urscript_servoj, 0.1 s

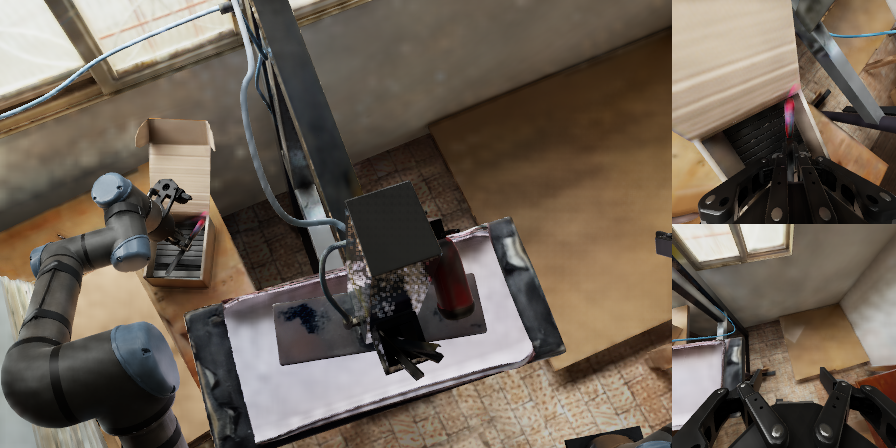R joints -73 -54 -112 -78 81 15, 376 -540 563, 47 -3 -88, -1 -100 2, 88. L joints -83 -134 -87 -58 76 46, 668 355 81, -13 -26 -96, -59 -75 28, 12. Camera 145 83 1587, 32 -6 -95, -18 -98 0
servoj([-1.2717, -0.9427, -1.9468, -1.3558, 1.4074, 0.2617]) # right
rq_move(0) # right
servoj([-1.4501, -2.3467, -1.5191, -1.0061, 1.3299, 0.7984]) # left
rq_move(221) # left

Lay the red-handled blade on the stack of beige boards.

servoj([-1.4447, -2.3104, -1.5078, -1.0495, 1.3319, 0.8034]) # left
rq_move(255) # left
